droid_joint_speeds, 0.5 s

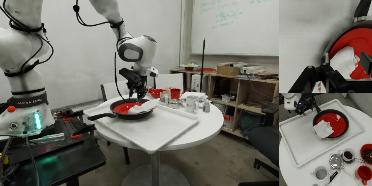R joints -41 22 30 -134 14 144 -34, 475 -27 166, -9 35 -93, -17 92 36, 57. Camera 32 -776 450, 52 81 -28, 84 -55 -3

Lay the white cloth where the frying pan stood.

[0.00, 0.86, -0.01, 1.14, -0.07, -0.72, 0.00, 0.36]
